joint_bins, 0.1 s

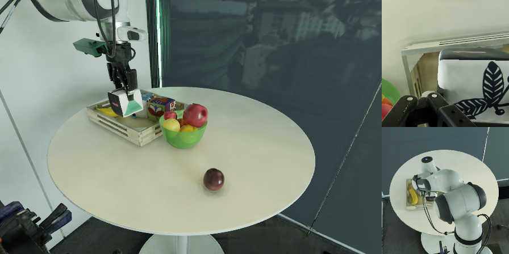R joints 4 13 9 -120 -5 133 29, 570 120 138, 2 -2 -100, 21 98 -2, 69. Camera 156 -412 387, 73 48 -49, 56 -83 3

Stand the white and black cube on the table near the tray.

127 121 127 117 130 132 121 82
